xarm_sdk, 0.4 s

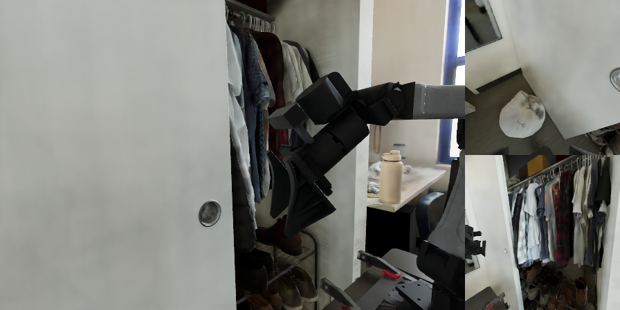R 341 8 233, 77 1 -63, 1 -100 -1, 74. Camera 459 358 387, -10 -99 -11, -99 10 -3
arm.set_servo_cartesian([341.3, 8.1, 232.8, -179.0, -50.8, -0.2])
arm.set_gripper_position(850)

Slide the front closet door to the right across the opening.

arm.set_servo_cartesian([352.5, -3.4, 229.1, -183.4, -55.4, -4.7])
arm.set_gripper_position(578)
